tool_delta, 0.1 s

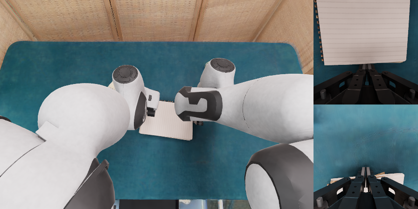R 167 846 260, -7 98 -19, -13 -20 -97, 2. L -66 847 278, 5 100 -4, -16 -3 -99, 1. Camera 868, 1 93 36, 100 -1 0

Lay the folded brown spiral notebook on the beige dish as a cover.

R472507476499496498498 L524496472503501499499
